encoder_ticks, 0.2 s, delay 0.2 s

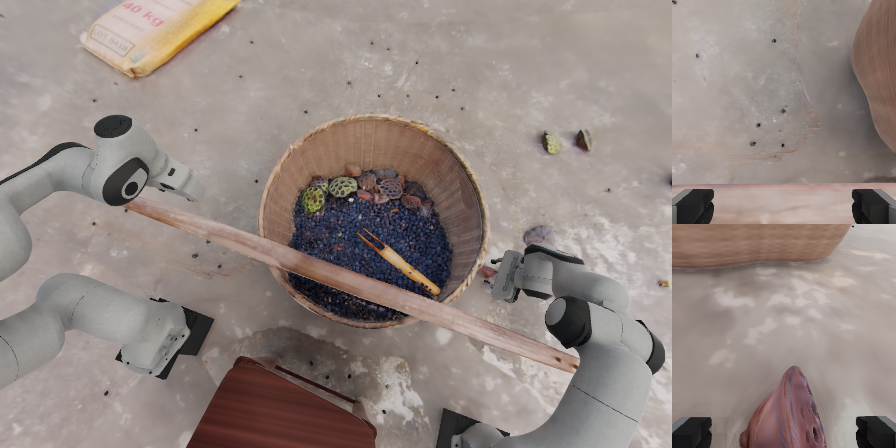R joints -9 71 2 -87 72 134 -113, 603 -517 35, 15 68 -71, 99 -11 11, 78. L joints -1 -38 0 -158 1 121 44, 337 517 513, 2 1 -100, -1 -100 -1, 78. Camera 67 -46 1310, 38 13 -92, 33 -94 0
1940,2858,2067,1055,2862,3573,760,78,2042,1617,2045,254,2059,3422,2551,78

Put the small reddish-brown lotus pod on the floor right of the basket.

1932,2687,2046,906,2850,3550,787,78,2042,1617,2045,254,2059,3422,2551,78
